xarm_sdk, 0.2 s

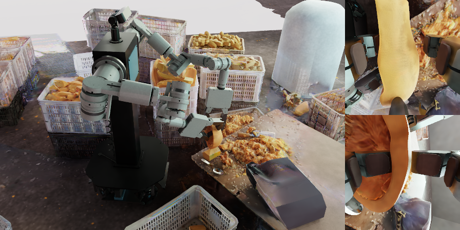R 592 35 522, 75 47 -46, 52 0 85, 4. L 552 111 486, -11 -12 -99, 98 17 -13, 102. Camera 456 -1499 1675, -9 82 -56, 99 10 0
right.set_servo_cartesian([592.2, 35.1, 521.8, 118.5, -14.0, 114.2])
right.set_gripper_position(30)
left.set_servo_cartesian([552.3, 110.6, 485.9, -172.6, 5.5, 100.5])
left.set_gripper_position(848)

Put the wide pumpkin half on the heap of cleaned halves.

right.set_servo_cartesian([592.1, 34.8, 521.5, 118.5, -14.0, 114.2])
right.set_gripper_position(0)
left.set_servo_cartesian([550.2, 109.3, 472.0, -172.5, 5.0, 100.3])
left.set_gripper_position(842)
